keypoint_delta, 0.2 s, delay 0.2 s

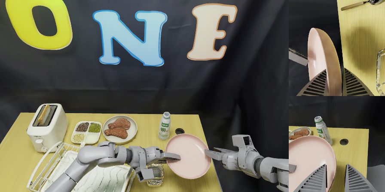R 327 752 484, -33 68 66, 94 16 30, 42. L 169 801 471, 87 44 23, -48 87 11, 29. Camera 963, 2 66 75, 100 -3 0

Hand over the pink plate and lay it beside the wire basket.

R490508516496499498504500502 L500500500514474497486525503
